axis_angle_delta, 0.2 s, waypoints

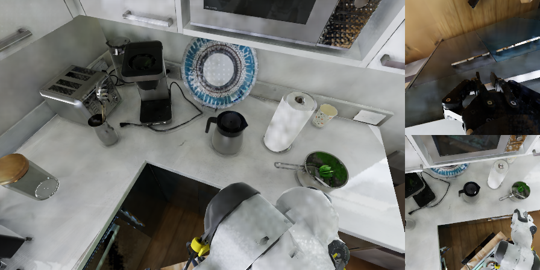R 162 -470 -91, 31 -19 -93, 75 65 12, 32. Camera 95 -42 815, 57 -13 -81, -21 -98 0

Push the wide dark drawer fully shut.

position: 1.0 -0.8 0.4; rotation: -0.08 -0.31 -0.95 1.6; gripper: 3.3
